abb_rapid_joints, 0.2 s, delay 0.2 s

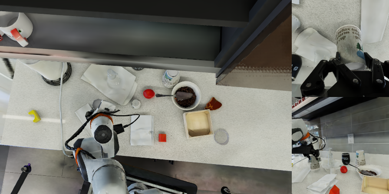R joints 36 -11 6 -162 19 182 -14, 378 299 114, 38 30 -87, -60 80 2, 64. Camera 232 20 1462, 19 5 -98, 27 -96 0
MoveAbsJ [36.5,-10.6,6.3,-162.5,19.3,181.7,-13.7], vmax, fine, tool0;
g_MoveTo 63.8;

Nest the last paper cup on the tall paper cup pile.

MoveAbsJ [31.1,-17.6,10.9,-161.8,17.3,174.5,-11.6], vmax, fine, tool0;
g_MoveTo 64.2;
